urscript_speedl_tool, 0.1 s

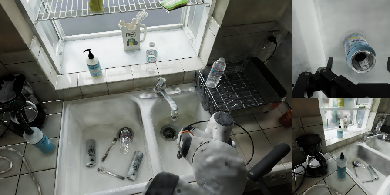R 290 918 329, 5 100 -1, -6 2 100, 87. Camera 885, 0 80 60, 100 1 0

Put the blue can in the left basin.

speedl(in_tool([-0.001, 0.001, -0.005, -0.01, -0.02, 0.01]), a=5)
rq_move(0)
